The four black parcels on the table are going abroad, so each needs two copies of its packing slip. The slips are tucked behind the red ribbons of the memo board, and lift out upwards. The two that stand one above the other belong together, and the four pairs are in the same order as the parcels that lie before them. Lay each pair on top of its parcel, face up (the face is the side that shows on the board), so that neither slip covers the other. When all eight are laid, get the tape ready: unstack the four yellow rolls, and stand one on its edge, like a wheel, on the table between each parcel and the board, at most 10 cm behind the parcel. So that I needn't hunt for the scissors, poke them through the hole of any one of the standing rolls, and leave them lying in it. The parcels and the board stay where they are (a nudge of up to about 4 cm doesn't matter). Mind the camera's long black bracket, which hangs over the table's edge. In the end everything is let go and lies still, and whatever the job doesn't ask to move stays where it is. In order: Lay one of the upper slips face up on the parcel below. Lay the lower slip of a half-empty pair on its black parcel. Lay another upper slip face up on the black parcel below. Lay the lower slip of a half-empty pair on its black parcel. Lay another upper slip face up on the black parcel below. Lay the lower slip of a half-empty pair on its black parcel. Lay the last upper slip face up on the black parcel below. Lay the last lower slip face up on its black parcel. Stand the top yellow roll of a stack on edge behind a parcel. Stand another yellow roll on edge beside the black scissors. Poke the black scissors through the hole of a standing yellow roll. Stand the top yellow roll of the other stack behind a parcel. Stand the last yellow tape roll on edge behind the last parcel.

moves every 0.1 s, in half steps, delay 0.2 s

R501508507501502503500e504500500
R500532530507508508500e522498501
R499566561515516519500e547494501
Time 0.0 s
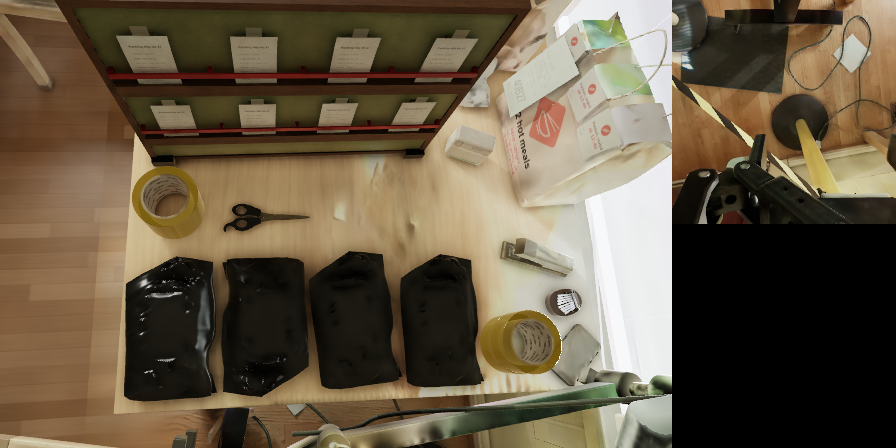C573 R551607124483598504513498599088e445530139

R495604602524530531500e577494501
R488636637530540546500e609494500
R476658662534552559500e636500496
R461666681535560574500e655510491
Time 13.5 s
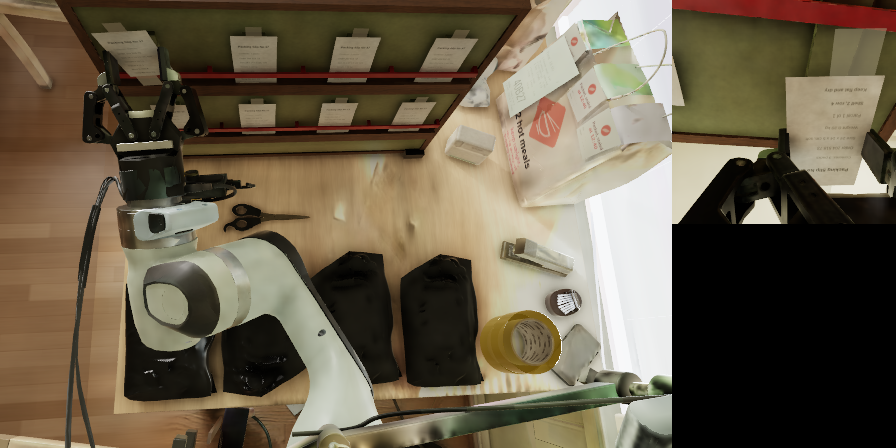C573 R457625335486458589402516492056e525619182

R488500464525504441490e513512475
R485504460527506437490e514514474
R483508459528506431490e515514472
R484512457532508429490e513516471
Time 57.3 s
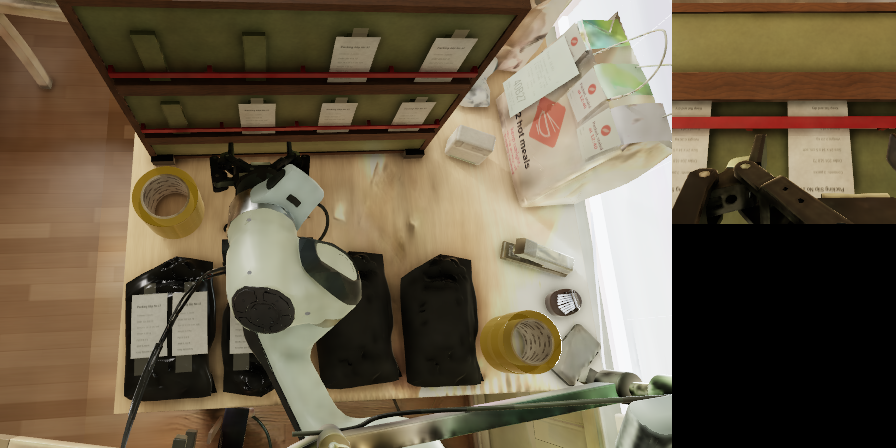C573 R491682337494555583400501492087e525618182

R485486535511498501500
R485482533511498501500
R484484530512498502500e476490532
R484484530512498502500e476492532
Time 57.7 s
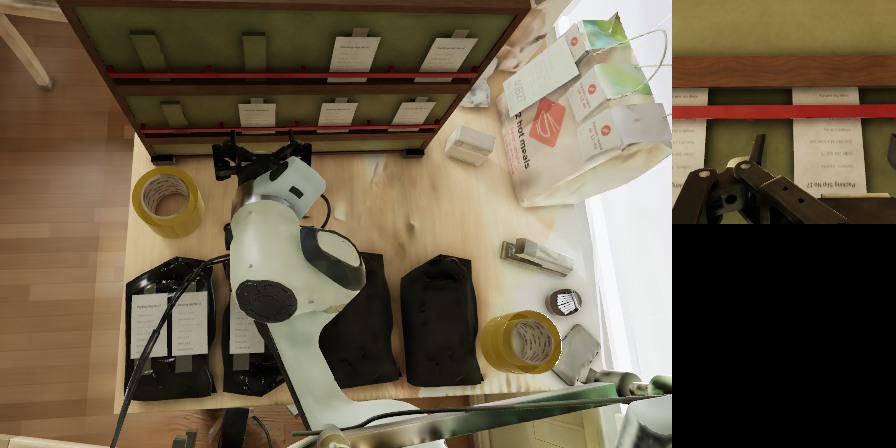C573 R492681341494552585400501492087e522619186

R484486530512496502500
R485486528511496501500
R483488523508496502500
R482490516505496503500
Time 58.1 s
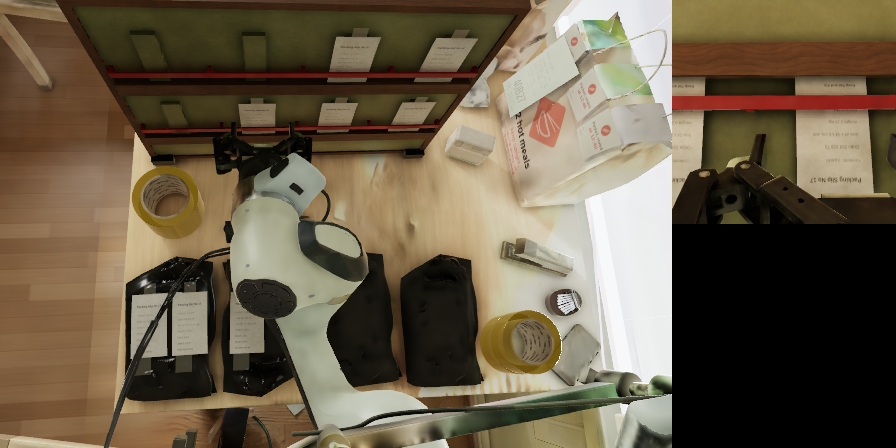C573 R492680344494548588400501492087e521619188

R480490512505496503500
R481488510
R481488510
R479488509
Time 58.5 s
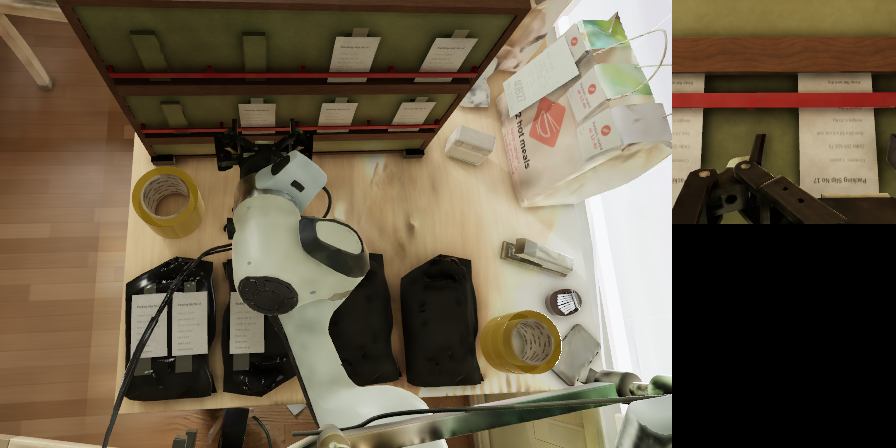C573 R492681345494547588400501492087e520620189

R484490509
R490494506
R496494503
hold
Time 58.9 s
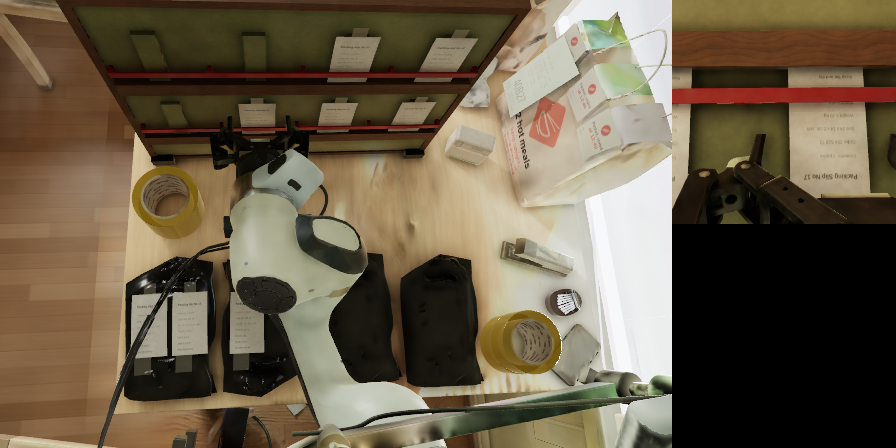C573 R490680346492546589400500491087e519620190

R504498497
hold
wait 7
R499498497498500499460
R499498497498500499460
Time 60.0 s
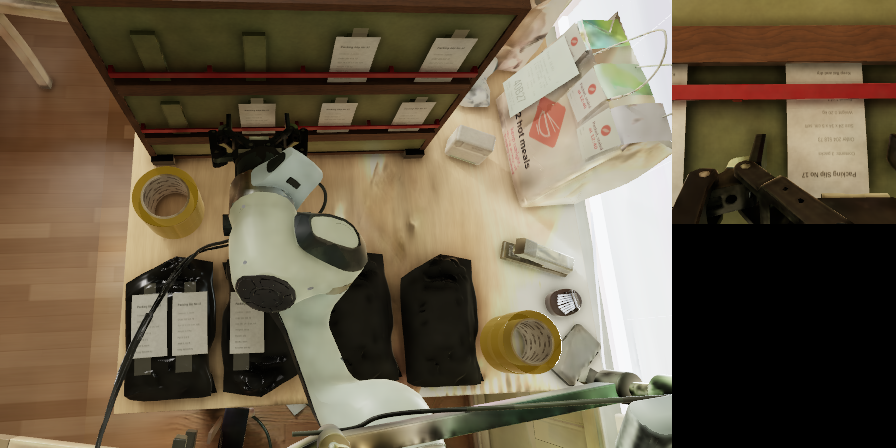C573 R490679346492545589400500491087e519620190

R499498497498500499460
R499500497498500499470
R499498497498500499485
R496500498498500499487
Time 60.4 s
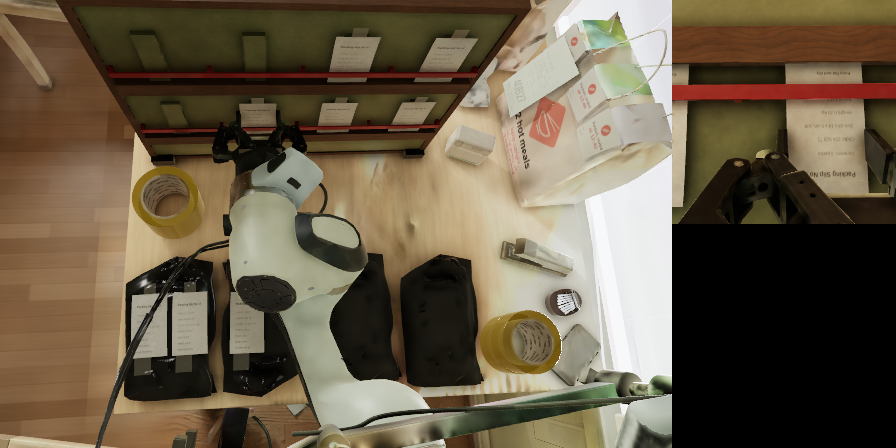C573 R490679346492545589400500491056e519619190

R496500498498500499487
R498500499498500499487
hold
hold
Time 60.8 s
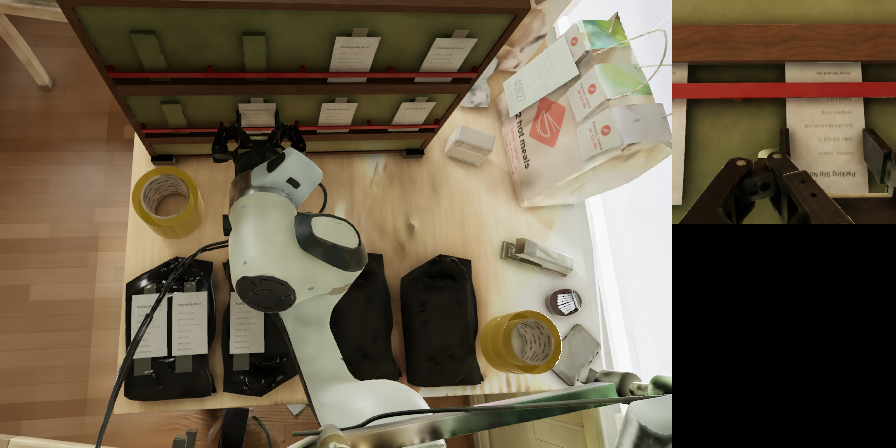C573 R490679346492545589400500490056e519619190

hold
hold
R500470491506502501490
R502438480515500501490
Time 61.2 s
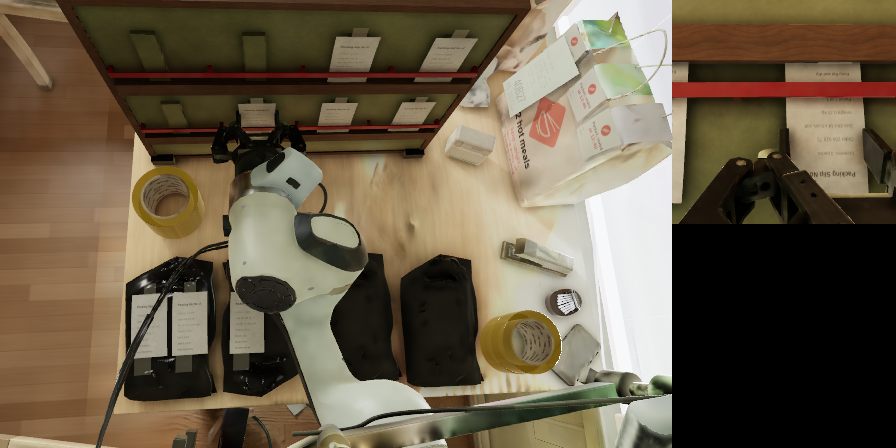C573 R490679346492546589400500490056e519618190

R504412459520500502490
R511398438521500502490
R513426446515502501490
R511454463511502501490
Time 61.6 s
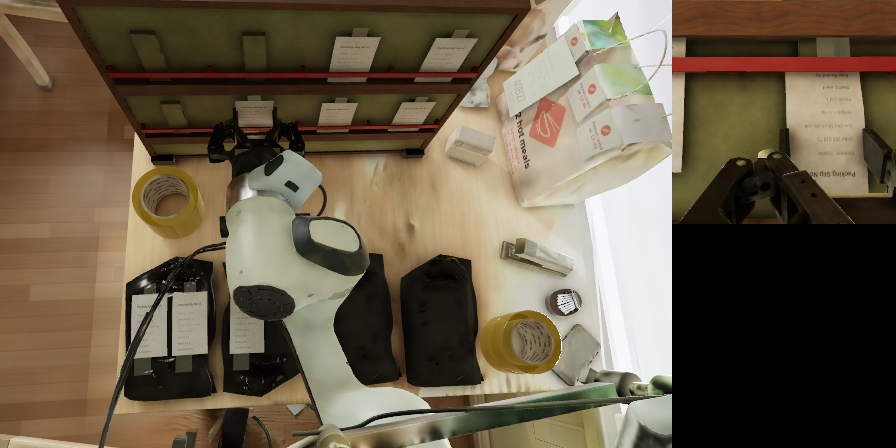C573 R489670342491540591401500490056e522618185

R504474484507502499490
R502482501506502497490
R501480510506502497490
R505480512508502498490
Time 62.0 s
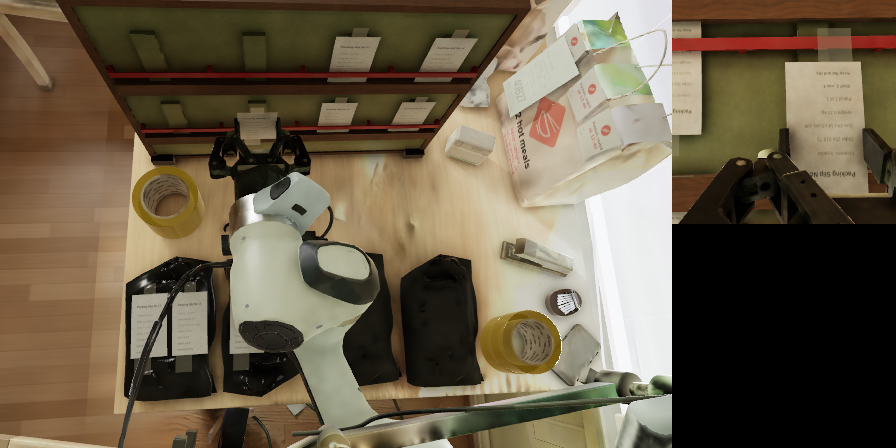C573 R490667336490539592401499490056e527617178

R506482510507502499490
R505490507
R504498505
R504504502
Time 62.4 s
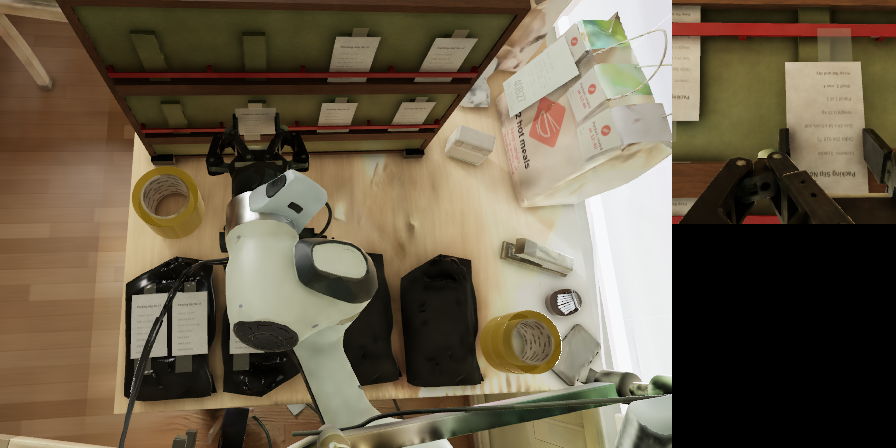C573 R490664338491537593400501490056e527617178

R504506502
R504506502
R504504502
hold
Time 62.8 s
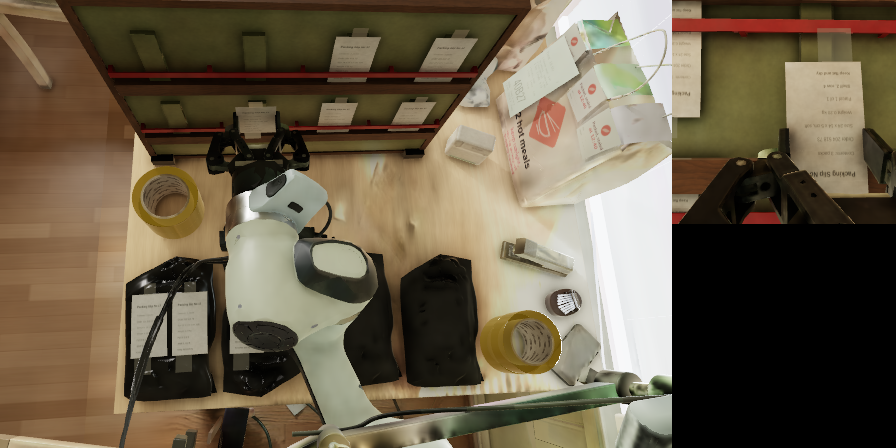C573 R490664338492536593400501491056e527617178

hold
hold
hold
hold
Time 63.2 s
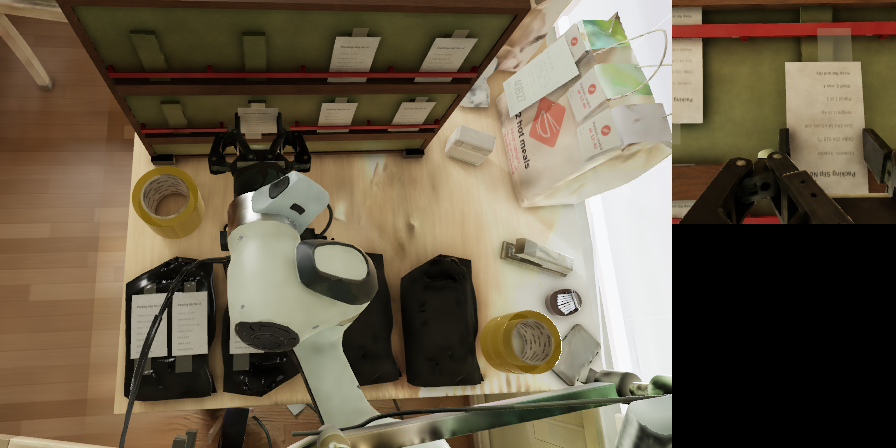C573 R491665338492536593400499492056e527619178

hold
hold
hold
hold
R500500500498502499490e500496500
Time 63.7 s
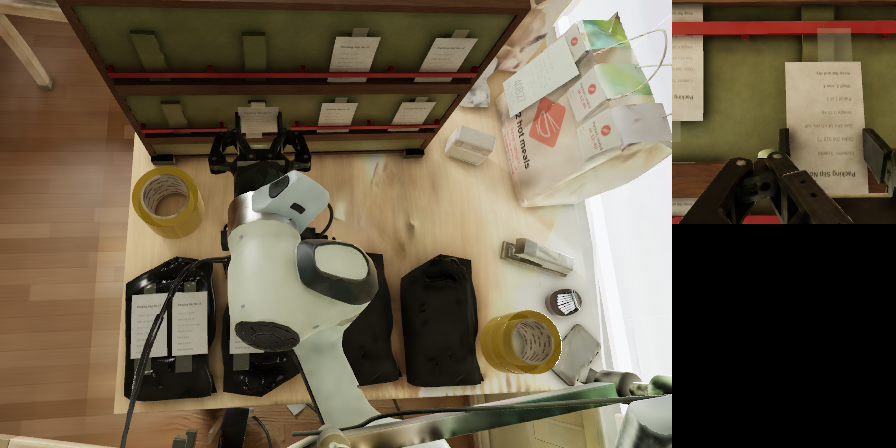C573 R491664338492536593400500491056e527619178

R506500501496506500490e501496498
R516500504494512499490e502496496
R528502504489520499490e504498493
R534506500484526500490e507500488
R537512490477530501490e510502482
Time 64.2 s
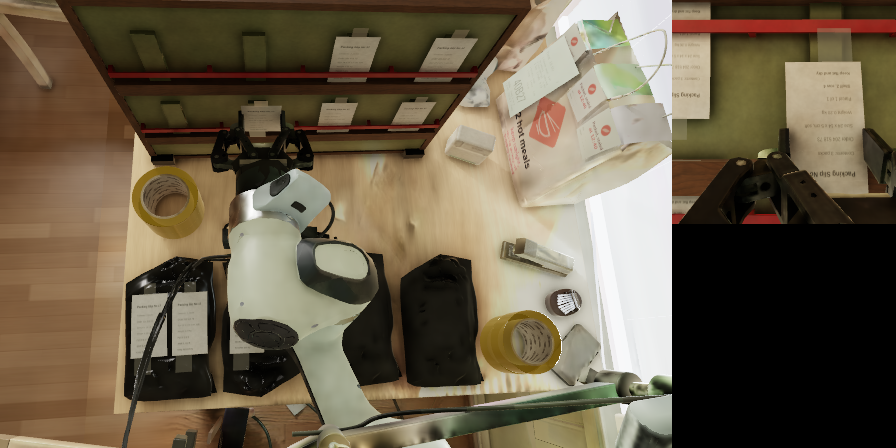C573 R494664339496537593400502495056e527619178

R540520476470532500490e513504475
R541530458463534501490e514508469
R540540440459532500490e517510464
R533550418452530501490e519512460
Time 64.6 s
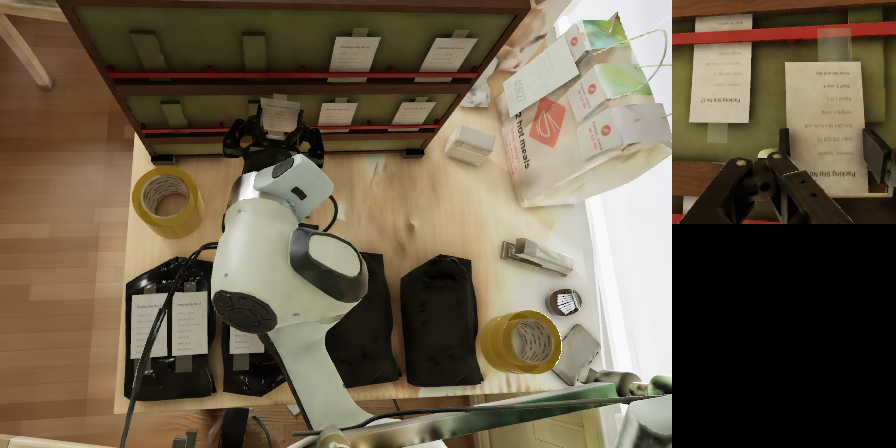C573 R501666340513547587401504512056e528618177

R525556400447526501490e517512459
R514560382443522501490e517512459
R502558367438516501490e517512459
R489556356436510500490e516512461
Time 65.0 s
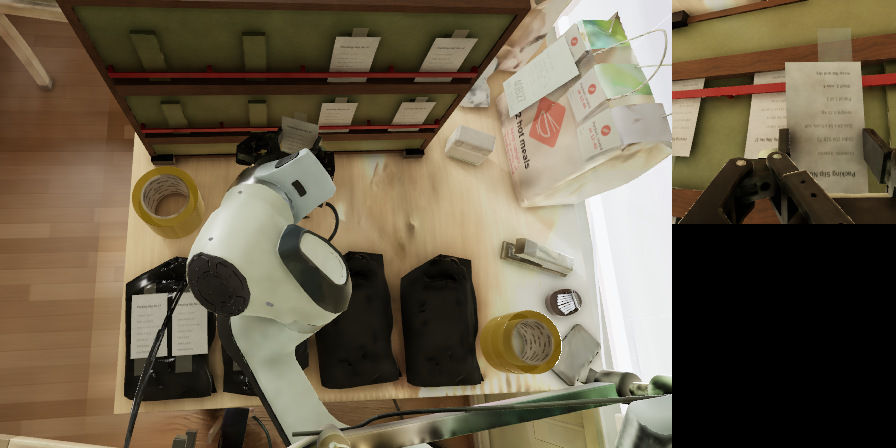C573 R508673330527566570404511527056e529619174

R483550347438506501490e516510463
R478542347440502502490e513510464
R475536348444498502490e512510465
R476526360449496502490e511508467
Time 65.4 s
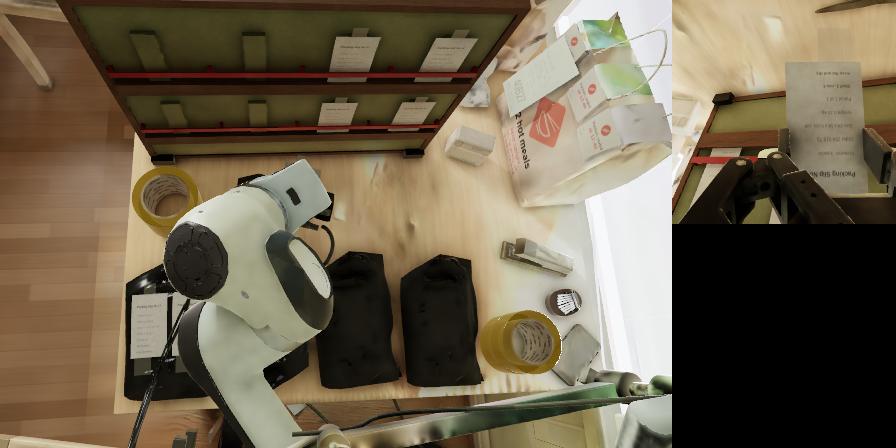C573 R509680311532584545406521527056e531620170

R475520373456494501490e511508472
R477514395465494502490e508506477
R479510421474496502490e506506481
R483508443483498502490e506504485
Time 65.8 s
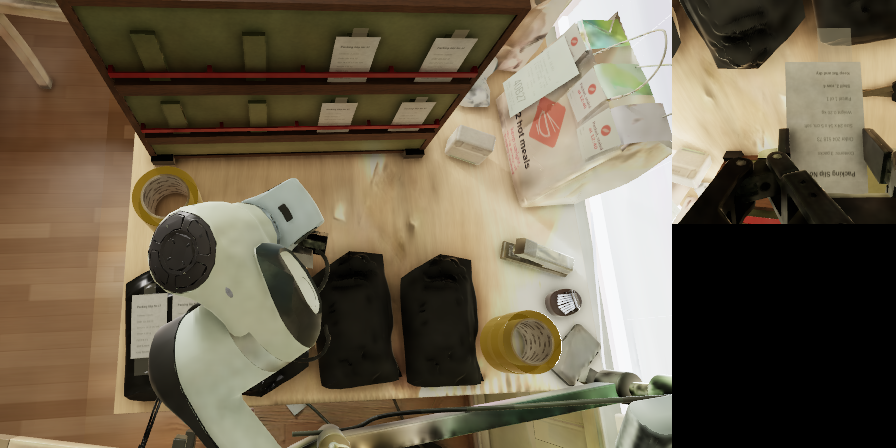C573 R507683296532591527406527521056e532621167

R485506460489498503490
R488506468491500504490
R488506471493500505490
R488504471494500503490
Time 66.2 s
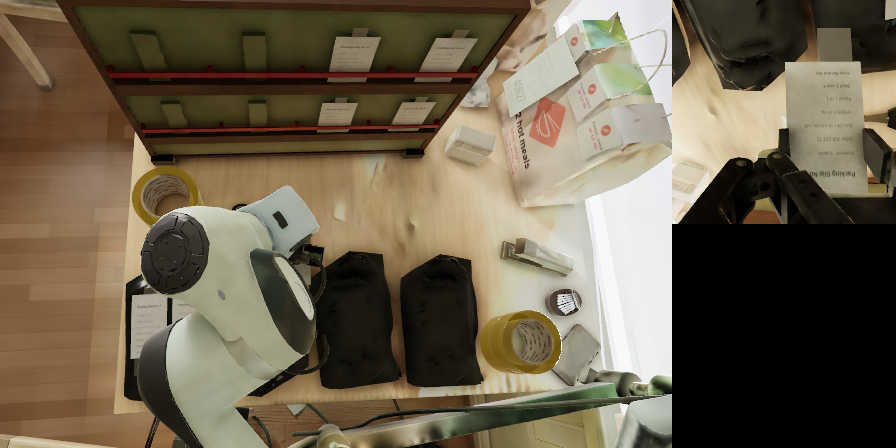C573 R506683291532592522406529518056e532621166

R488504471494500503490
R490502476
R493502483
R498500492
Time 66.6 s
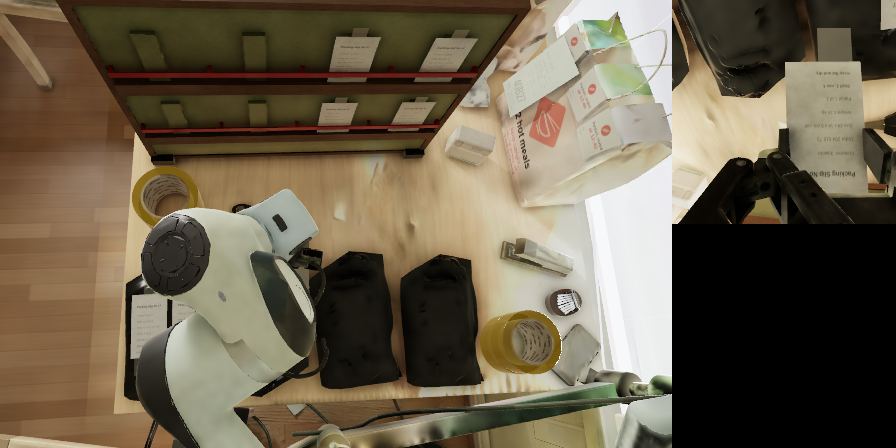C573 R505684289531593520406528517056e533621166

hold
hold
hold
R503516495492500502490e498502508
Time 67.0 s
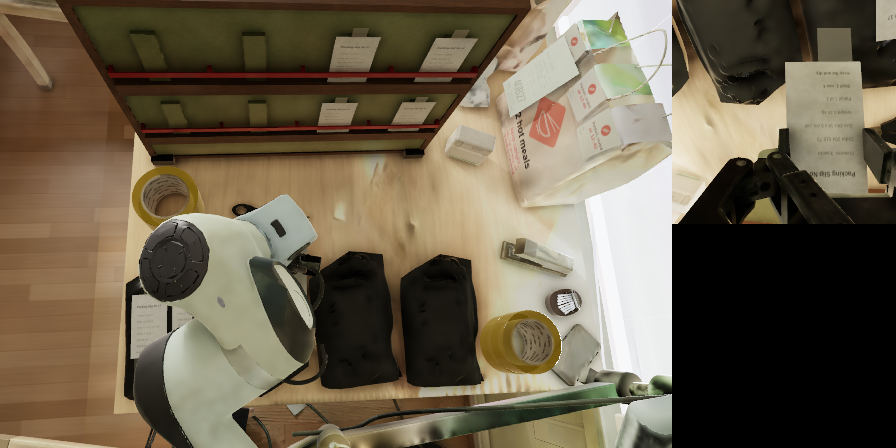C573 R505684287531593520405528517056e533622165

R510554473470496509490e491508520
R515600447446490521490e484514539
R515634426425486534490e474522556
R506640421418482542490e466526571
R497620430426484544490e462526575
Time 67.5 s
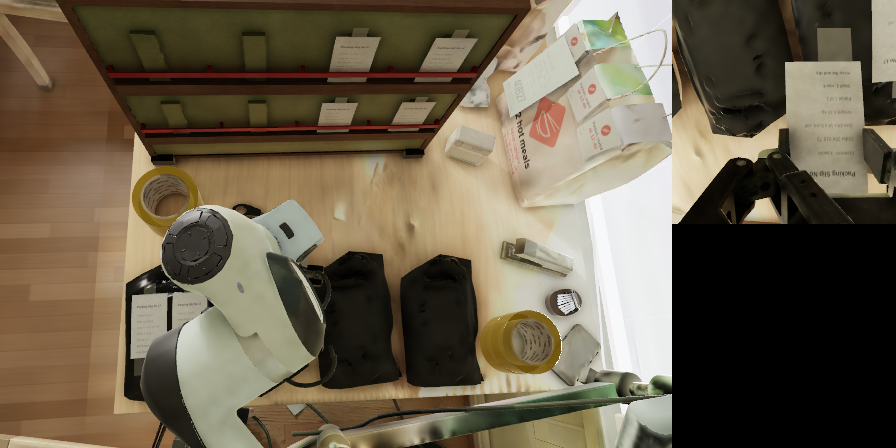C573 R505691279524597503403523509056e532623166

R490584456447488535490e467520566
R494548485469494520490e476510548
R501522503485498506490
R506506510
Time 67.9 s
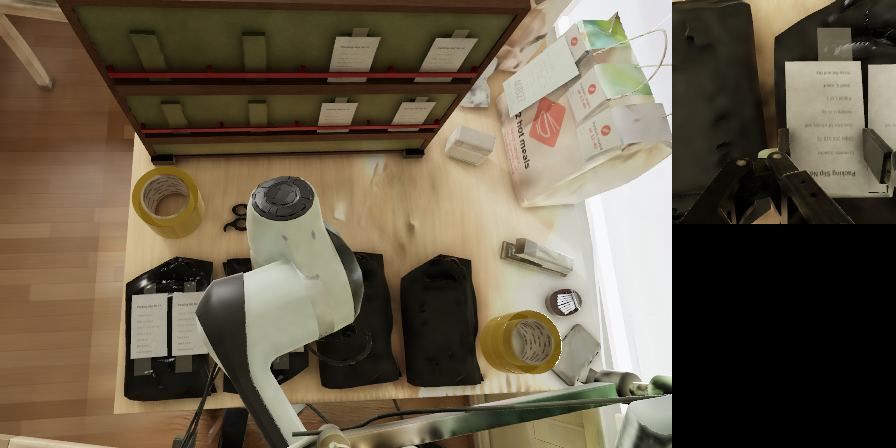C573 R504708266503595470400502495056e529626172

R510502510
R513500509
R515500510
R513500509
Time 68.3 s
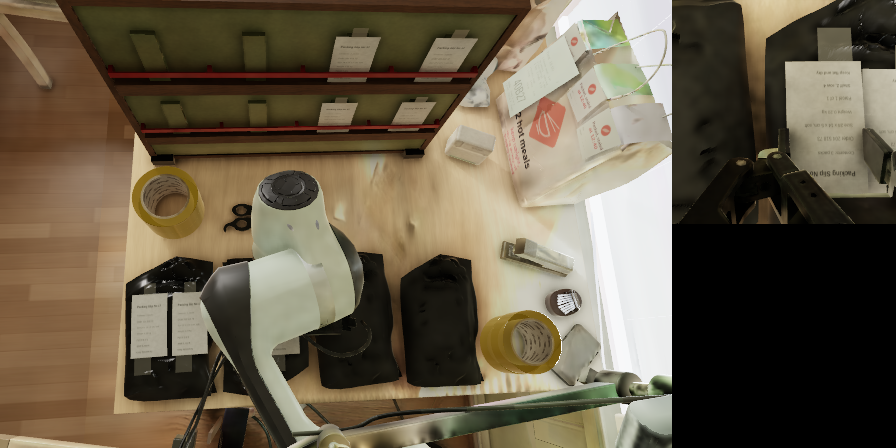C573 R503710266501594466400498493056e528628175

R511500508
R509498505
R508496502
R507496499
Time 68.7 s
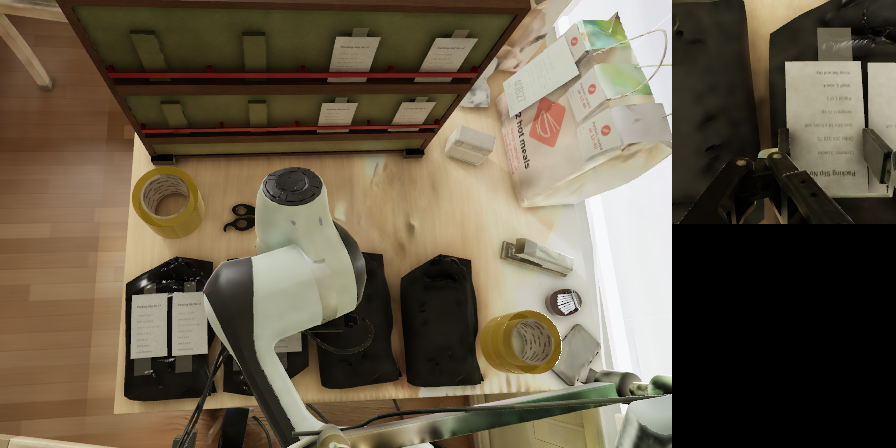C573 R504711267501594465400499495056e527627176

R508496498
R506496497
R505498496
hold
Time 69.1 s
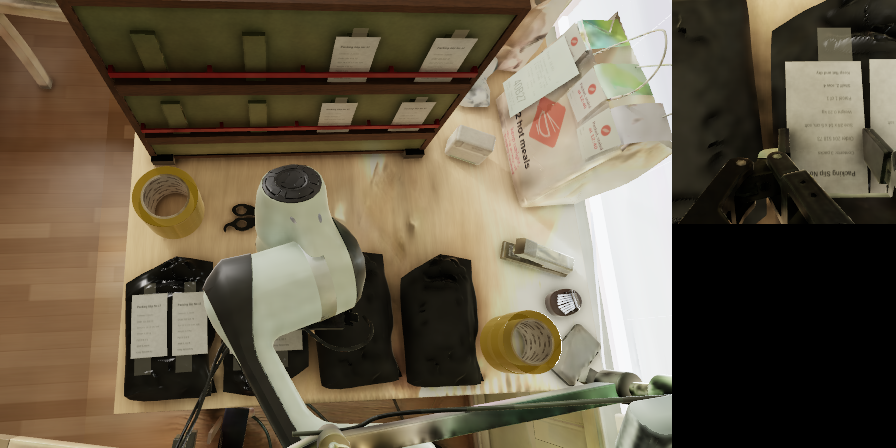C573 R505710268502594465400500495056e527627176

hold
hold
R496502500
hold
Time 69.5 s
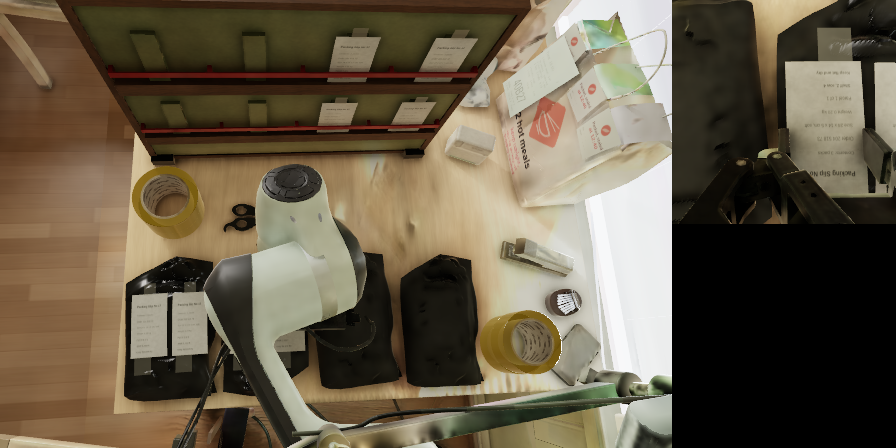C573 R505710267503594465400501494056e527626176

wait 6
R500498500502502501532
R500498500502502501532
R501490510519500503532e521468470
R502482522534500505523e534460441
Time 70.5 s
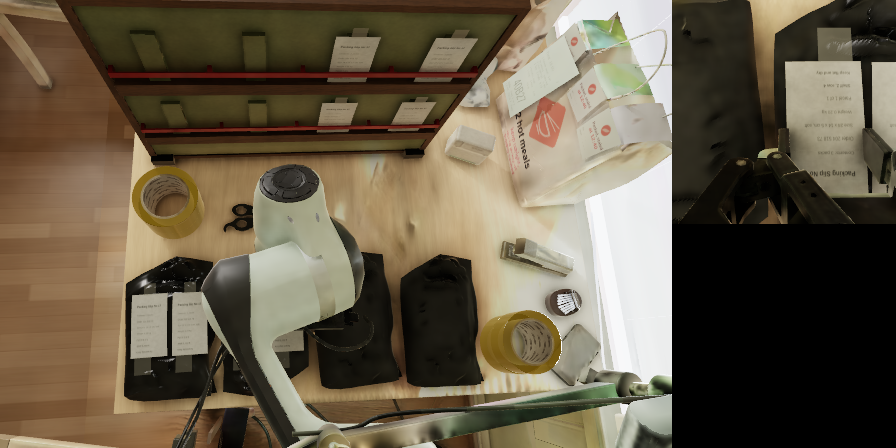C573 R505710267503594465400501494064e528625175

R510468528545500501512
R516454529549500502500
R518444542552500501500e536454417
R523440558556500498500e527454428
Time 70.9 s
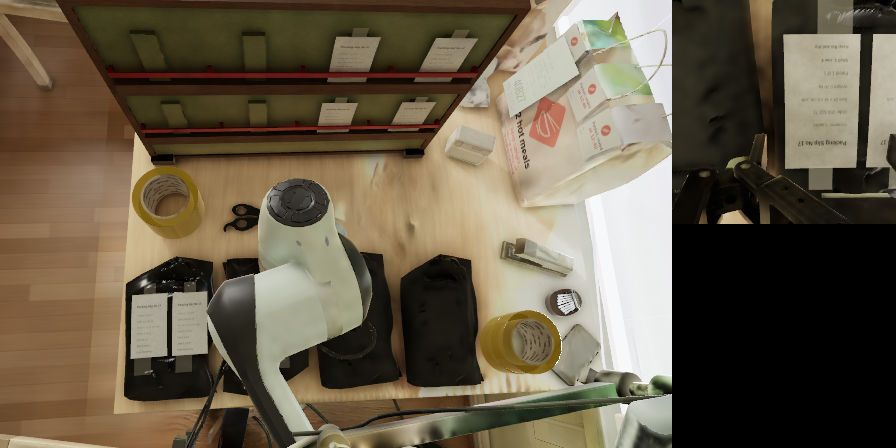C573 R504708273499598481400498494087e530623170

R529434573555500496500
R535426583554500493500
R537416595554500493500e508464473
R539410605555500496500e505468482
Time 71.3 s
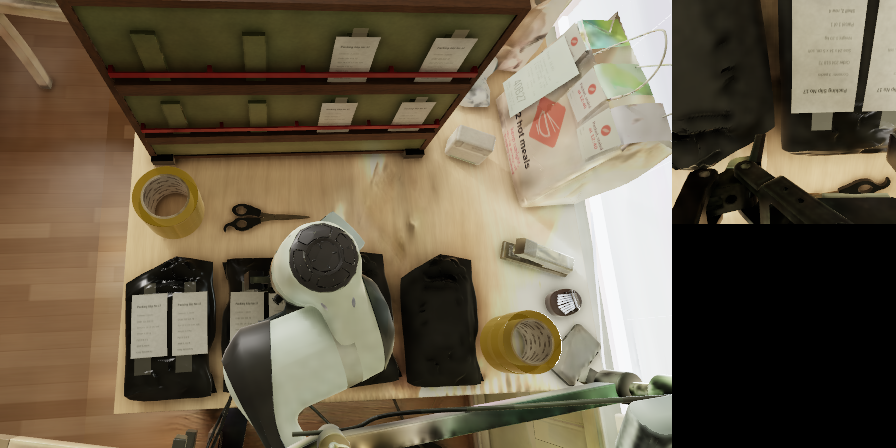C573 R506699281494599510400495494087e535618159

R546404609555500496500
R551402612554500493500
R553400617554500493500e497482514
R553396624555502496500e495486527
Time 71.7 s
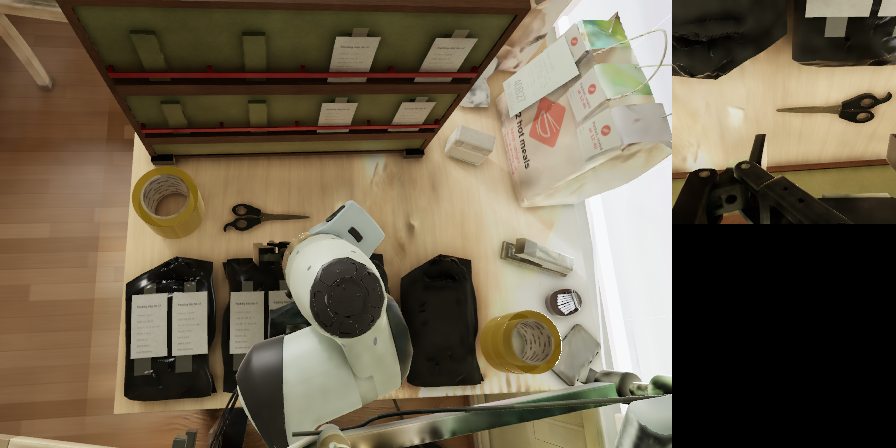C573 R510685297493591541400495492087e536615155

R558396629553502495500
R557398633551502494500
R551400637551502494500e482504567
R545400640554502497500e478510579
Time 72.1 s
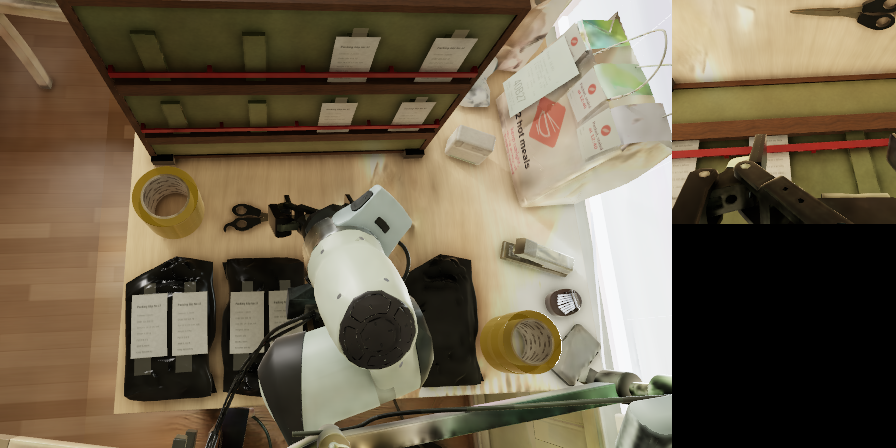C573 R515669313491575565400496491087e536614156

R540406636554502497500
R541414631553504495500
R534420623552504496500
R528430617554504502500e453548600
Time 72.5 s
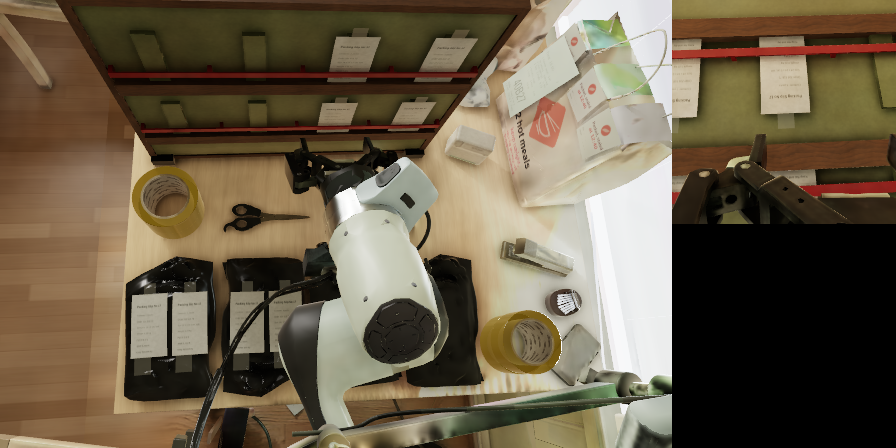C573 R518654328490556582401497489087e534615163

R521446604552504505500e447558599
R518462594549506506500
R515490569531508505500
R514512546517508507500e463550551
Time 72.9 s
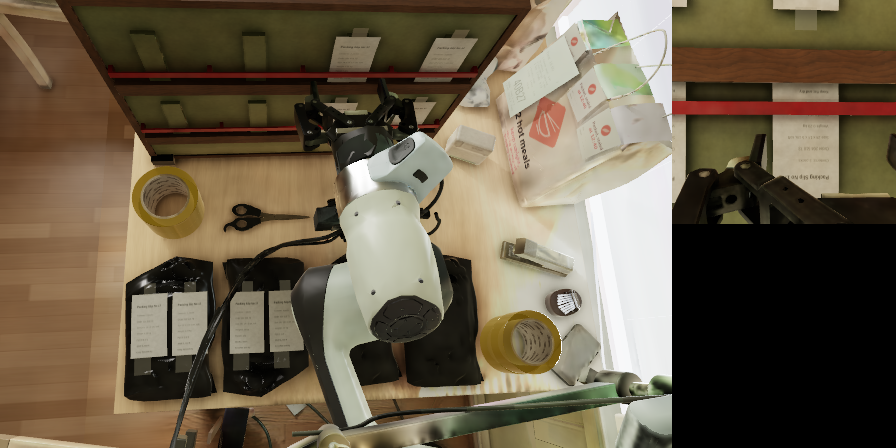C573 R520638343489529595401503488087e529617175

R516524529508508507500e477538531
R518522517503506506500
R518522512502506505500
R514524512500506504500
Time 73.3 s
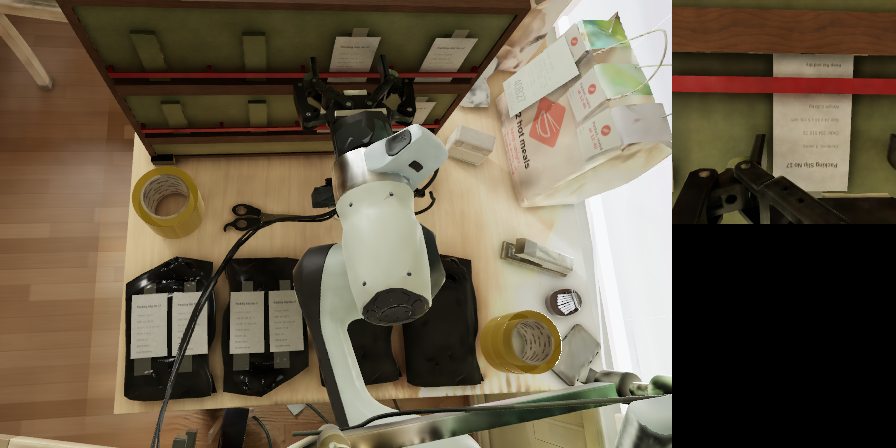C573 R520637348489522597401502488087e525620181

R507520513
R501516510
R500510509
R500502504
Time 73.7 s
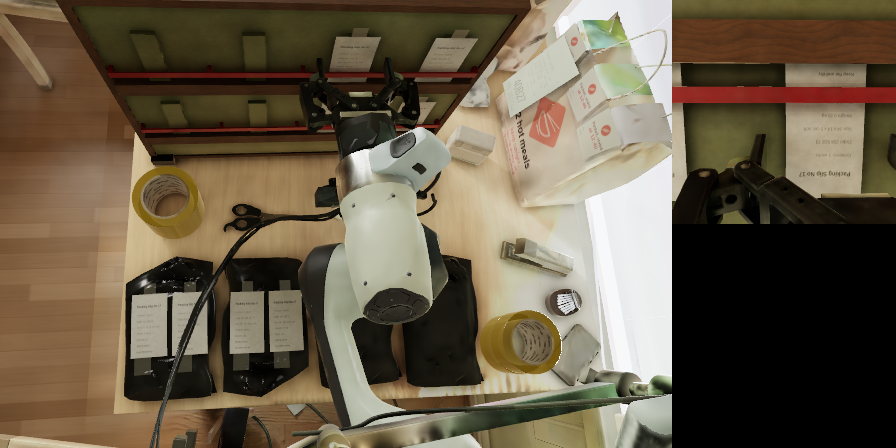C573 R522639349491522597400501491087e524622182

R502496501
R503494499
R502496496
R502498496
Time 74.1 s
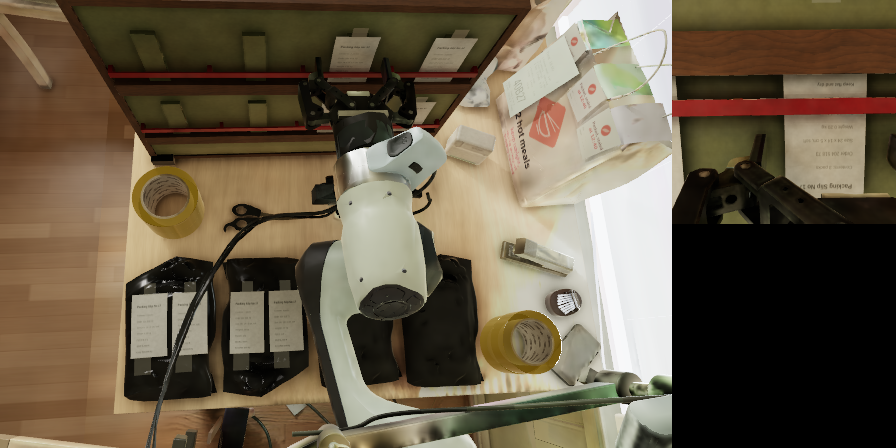C573 R522640350491521597400499491087e523624183

hold
hold
hold
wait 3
R497502496
